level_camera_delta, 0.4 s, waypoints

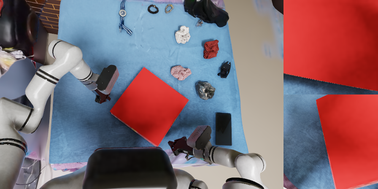R 222 786 -44, -51 85 13, 70 31 64, 0. L -52 785 147, 33 91 -23, -41 -8 -91, 0. Camera 861, 12 97 21, 99 -12 0

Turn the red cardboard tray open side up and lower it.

R499502497500500500500 L502501500501502499500
